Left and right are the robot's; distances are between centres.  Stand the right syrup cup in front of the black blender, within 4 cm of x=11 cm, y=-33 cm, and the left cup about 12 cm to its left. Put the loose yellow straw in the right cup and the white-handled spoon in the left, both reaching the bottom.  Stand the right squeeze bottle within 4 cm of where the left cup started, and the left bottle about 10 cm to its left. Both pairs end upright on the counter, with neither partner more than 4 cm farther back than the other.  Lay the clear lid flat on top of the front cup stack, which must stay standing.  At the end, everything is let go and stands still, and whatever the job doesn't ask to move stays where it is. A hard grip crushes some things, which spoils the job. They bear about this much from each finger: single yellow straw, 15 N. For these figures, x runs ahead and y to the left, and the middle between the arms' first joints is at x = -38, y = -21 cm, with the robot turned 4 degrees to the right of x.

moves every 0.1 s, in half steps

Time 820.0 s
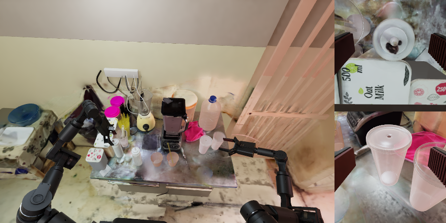C548 R603757405423543548552498585083e658730284 L411753407519598501501501400084e353706353

L498532494
L498538494
L500538496
L500528498500498500496
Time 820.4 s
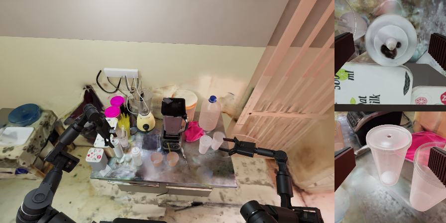C548 R603757405423543548552498585083e658730284 L411761406519598501501501400084e352710350

L500518498
L500510500
hold
hold
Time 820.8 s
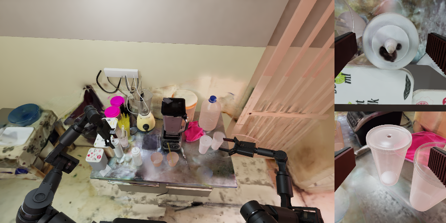C548 R603757405423543548552498585083e658730284 L411763406519598501501501400080e351711349

hold
L500500500500500500460
L500500500500500500460
L500500500500500500460
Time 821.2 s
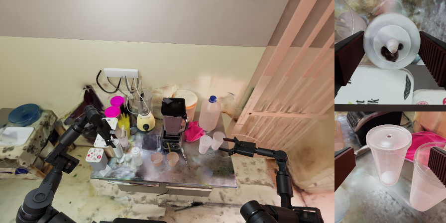C548 R603757405423543548552498585083e658730284 L411762406519598501501501400059e351711349

L500500500500500500460
L500500500500500500460
L500500498500500500460
L500492500
L500486500
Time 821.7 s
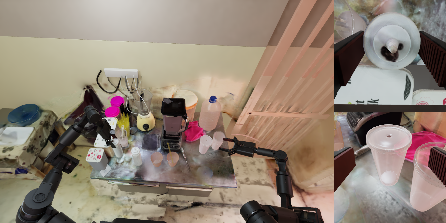C548 R603757405423543548552498585083e658730284 L411762406519598501501501400059e351711349

L510478491
L517474481
L536480462
L549488447
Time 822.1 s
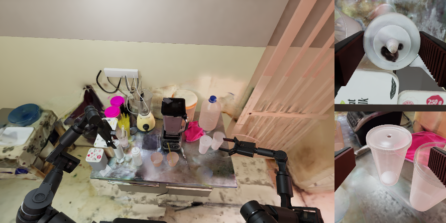C548 R603757405423543548552498585083e658730284 L416758400519598501503501400059e353711350

L555494441
L553496443
L537500456
L526502470
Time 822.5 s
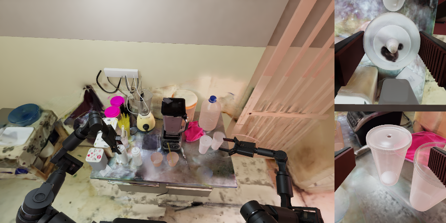C548 R603757405423543548552498585083e658730284 L426757390520598501501501400059e356714350

L511500487
L504500498
hold
hold
L498508500
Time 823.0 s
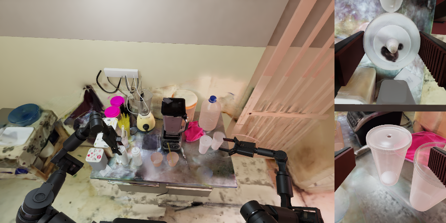C548 R603757405423543548552498585083e658730284 L426758389519598501501501400059e357715350

L500516500
L500524498
L500526498
L498518500500500500523
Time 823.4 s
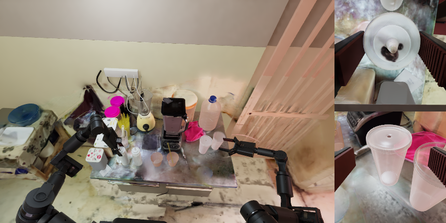C548 R603757405423543548552498585083e658730284 L426761389519598501502501400059e356716348

L500510500500500500523
L500506500500500500521
L500502500500502500508
hold
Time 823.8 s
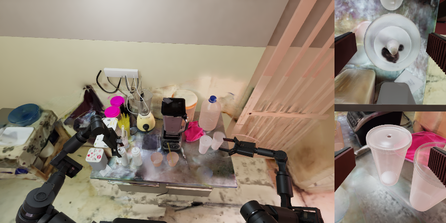C548 R603757405423543548552498585083e658730284 L426763389520598501501501400080e356717348

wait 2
L500490500
L502480500
L500454502502494498500
L498432506502488496500
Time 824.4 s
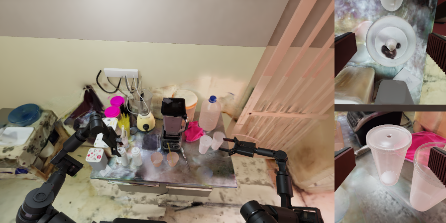C548 R603757405423543548552498585083e658730284 L426757389520598502504501400080e356715349

L495412518506474492500
L492400529509462489500
L488416543513452487495
L487442555513446485495
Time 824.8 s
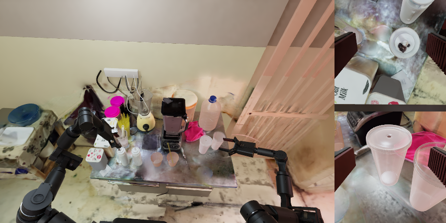C548 R603757405423543548552498585083e658730284 L425739396525596515536506407077e355710352

L486482569513446485491
L485516579513444485495
L483534583513442487493
L483536585513444487500
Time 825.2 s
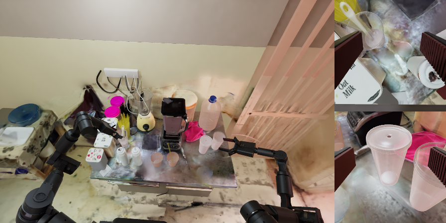C548 R603757405423543548552498585083e658730284 L421741413525590536573507432067e352715348

L483538585513444487492
L483540583513442485495
L486538577511448487492
L486536573509452487500
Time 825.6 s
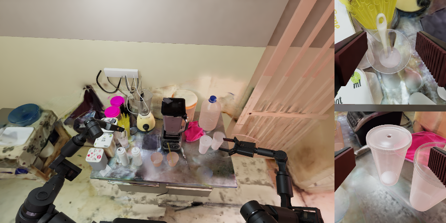C548 R603757405423543548552498585083e658730284 L418748431516583553595502468057e354721344

L491526553508466492500
L496518532506478496500
L499508516502490498500
L500504502
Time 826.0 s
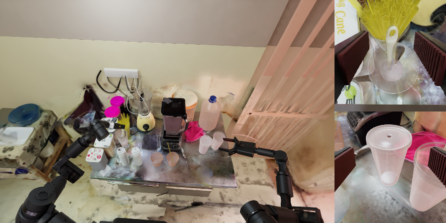C548 R603757405423543548552498585083e658730284 L417751437511581557598500482055e357724344

hold
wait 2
L500506502
L500512504
L502522508500500500493
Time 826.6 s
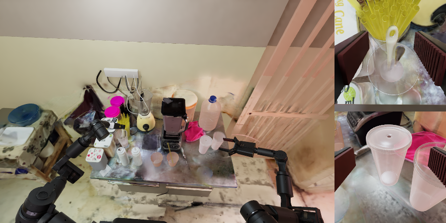C548 R603757405423543548552498585083e658730284 L417752438511581557598499482055e357724344

L505534512500500502493
L505538518500500502485
L505536520500500500491
L503524514500500500491
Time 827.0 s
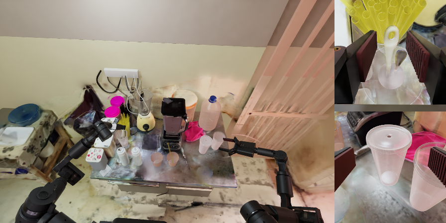C548 R603757405423543548552498585083e658730284 L418759442510581557598500482036e358726342

L502516508
L500508504
hold
hold
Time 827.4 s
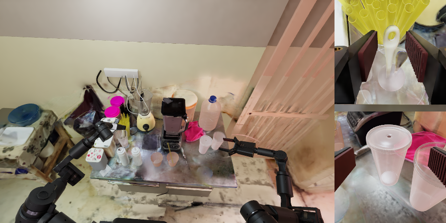C548 R603757405423543548552498585083e658730284 L418761442510581557598500482035e358727342

hold
L500500500500500500466
L500500500500500500466
L500500500500500500479
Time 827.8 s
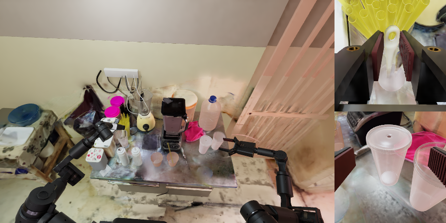C548 R603757405423543548552498585083e658730284 L418761442510581557598500482019e358727342

L500500500500500500482
L500500500500500500482
L500500500500500500482
L500494494504500498490
L497486490506500498490
L493464484510500497490
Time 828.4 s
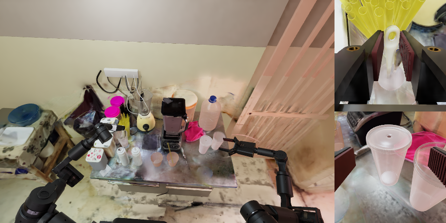C548 R603757405423543548552498585083e658730284 L418759441512579560598500481019e357727341

L493440480512500495490
L493412486508500498490
L496392494
L500378500
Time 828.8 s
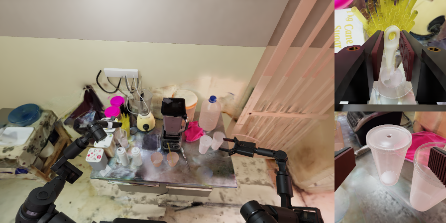C548 R603757405423543548552498585083e658730284 L416744438512577563598500482019e355724343

L502376500
L510386497
L520394495
L551432483498498500490
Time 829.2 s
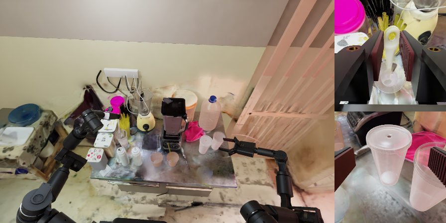C548 R603757405423543548552498585083e658730284 L419720437512577563599499483019e364711354

L581468473494496500490
L606494464492498500490
L618508461492498500490
L622516459492498502490
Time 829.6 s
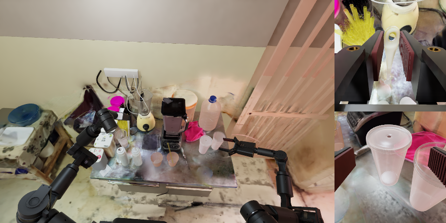C548 R603757405423543548552498585083e658730284 L440719429510581558599498486019e382705358

L624518457492498502490
L624524459490498503490
L620530459490498503490
L620536457490498503490
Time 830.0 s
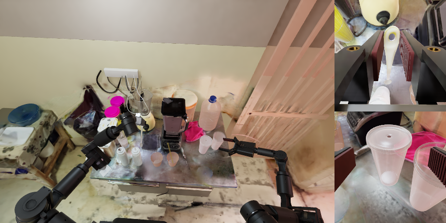C548 R603757405423543548552498585083e658730284 L465725421507585552599499489019e402702357

L618536459492498502490
L614536459492498502490
L608536460492498502490
L578526471494498500490
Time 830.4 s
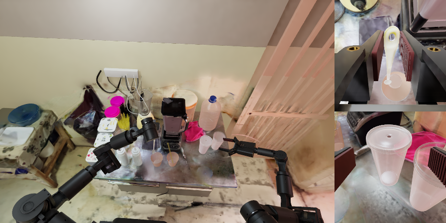C548 R603757405423543548552498585083e658730284 L487733413505588548600500491019e419699352

L553514481
L523508491
L506502498
Le500490502
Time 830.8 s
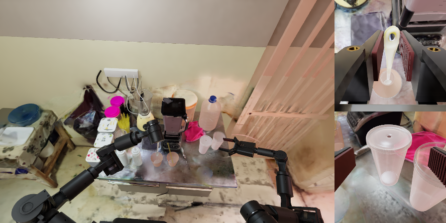C548 R603757405423543548552498585083e658730284 L492734411505588547600499491019e423698350

Le498490504
hold
hold
hold
L500508498498498500490
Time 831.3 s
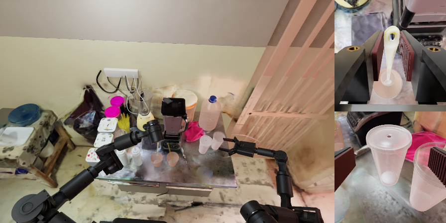C548 R603757405423543548552498585083e658730284 L491735412504588547600500492019e423697351

L498518498
L498536494498500502490
L498550492
L497562490496500500490e480524501
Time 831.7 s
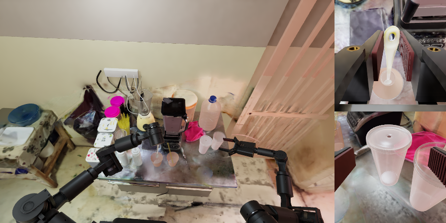C548 R603757405423543548552498585083e658730284 L492742411504589546600500492019e421701350

L497568490e478524501
L494566494
L496564494
L498558494
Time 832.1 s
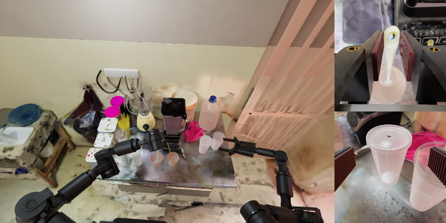C548 R603757405423543548552498585083e658730284 L491755409504589545600499492019e418707349

L498552494
L498538496e488506501
L500528496e490498505
L498516500500500502518
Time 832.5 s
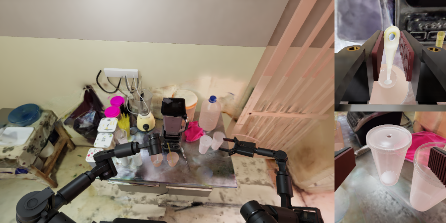C548 R603757405423543548552498585083e658730284 L491762408504589545600500492019e416710349

L498510500500500502518
L500504500500500500517
L500502500500500500505
hold
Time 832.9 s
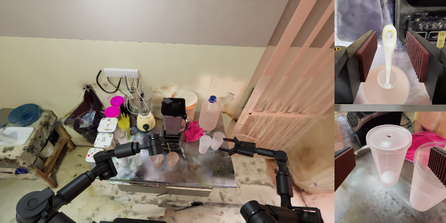C548 R603757405423543548552498585083e658730284 L491762408504589545600500492036e416710349

hold
L500488496500500500505
L500476492500500500505
L499452484500500500517
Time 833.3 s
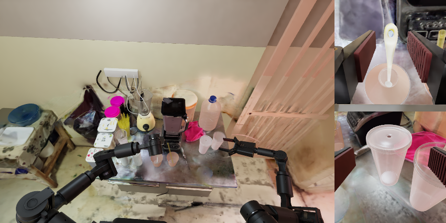C548 R603757405423543548552498585083e658730284 L491760407503589545600501492041e416709349

L499434478500500500515
L486426463500500500524
L471428448500500500516e487476517
L458440432500500498523e477490515
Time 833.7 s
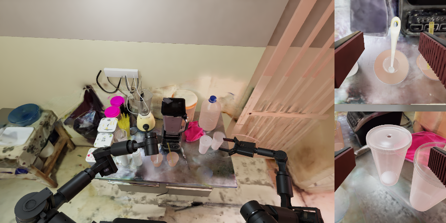C548 R603757405423543548552498585083e658730284 L486745398503589545600500493068e415704352

L448448427502500500515
L461462444500502500515
L472478464500502500508
L487490481
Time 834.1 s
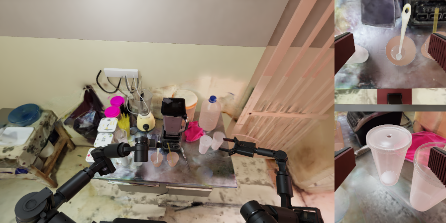C548 R603757405423543548552498585083e658730284 L479738388504589546600500492084e413705353

L496498494
hold
hold
hold
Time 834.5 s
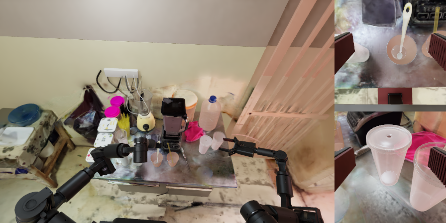C548 R603757405423543548552498585083e658730284 L479738387504589546600500492084e413705353

hold
hold
hold
hold
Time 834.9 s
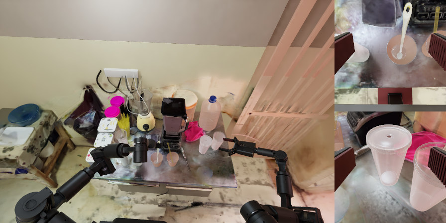C548 R603757405423543548552498585083e658730284 L479738387504589546600500492084e413705353

hold
hold
hold
hold
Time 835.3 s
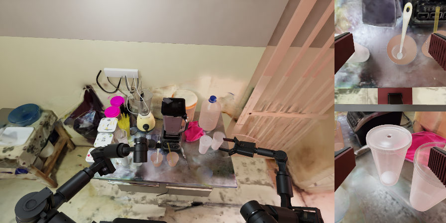C548 R603757405423543548552498585083e658730284 L479738387504589546600500492084e413705353

done
